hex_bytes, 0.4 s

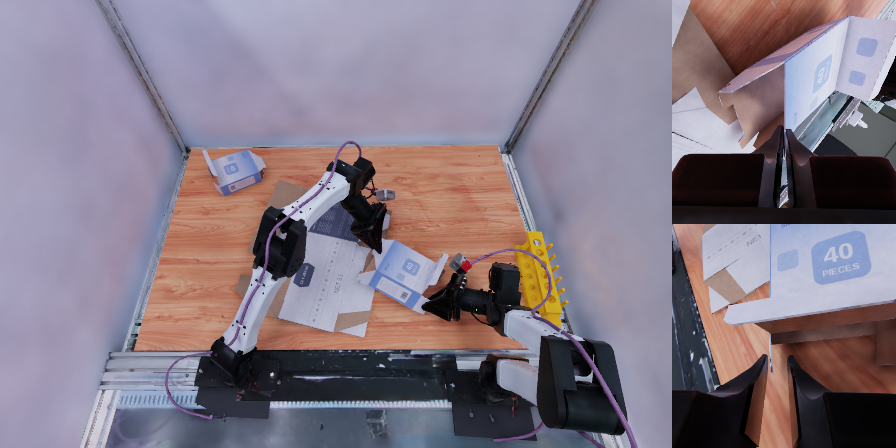R 221 906 325, -87 33 35, 47 43 77, 20. L 99 863 466, 61 69 -38, 61 -72 -33, 2. Camera 953, -2 85 53, 100 2 0

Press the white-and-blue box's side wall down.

7B57F07407E97DC7B9C437F6815812800800800FFF
